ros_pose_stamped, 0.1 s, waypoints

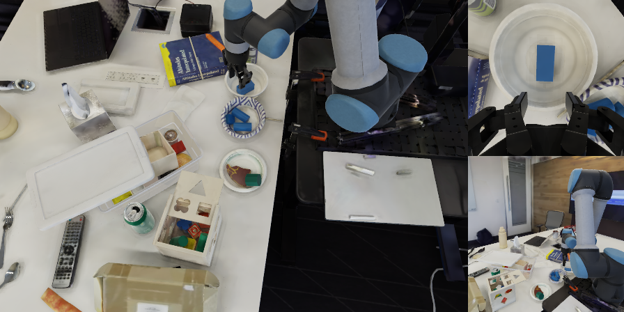R 392 -149 97, 0 0 -100, -63 78 0, 50. Camera 353 583 964, 3 -45 -89, -100 -7 0
pose: {position: {x: 0.3916, y: -0.1493, z: 0.0970}, orientation: {x: 0.333, y: -0.943, z: -0.001, w: 0.002}}
gripper: {position: 0.0496}

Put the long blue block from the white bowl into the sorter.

pose: {position: {x: 0.3596, y: -0.1762, z: 0.0926}, orientation: {x: 0.312, y: -0.950, z: 0.001, w: 0.001}}
gripper: {position: 0.0497}
